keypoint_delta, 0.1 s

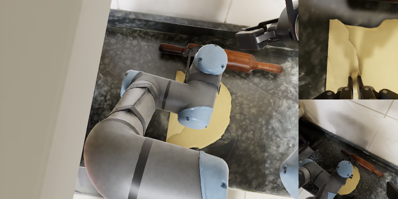R 202 717 367, -18 88 45, 93 0 38, 88. L 119 1313 427, -9 100 0, 100 9 -5, 10. Camera 1336, 0 95 31, 100 0 0

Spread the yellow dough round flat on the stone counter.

L499494500496500500505500499
